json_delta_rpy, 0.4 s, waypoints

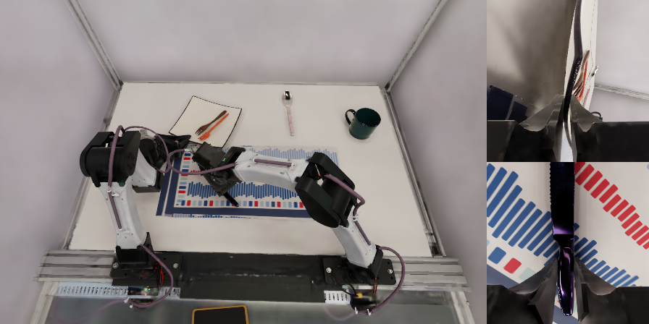R 247 102 20, 29 26 -92, 68 -73 1, 17. L 445 244 30, 91 -28 -31, 28 -14 95, 5. Camera -124 16 842, 50 2 -87, 2 -100 -1

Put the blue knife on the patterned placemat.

{"right": {"position": {"x": -2.9, "y": -9.7, "z": 46.2}, "rotation": {"roll": -1.0, "pitch": 0.8, "yaw": 0.0}, "grip": 0.00}, "left": {"position": {"x": -2.2, "y": -0.8, "z": 33.8}, "rotation": {"roll": -1.4, "pitch": -4.2, "yaw": -0.1}, "grip": 0.00}}
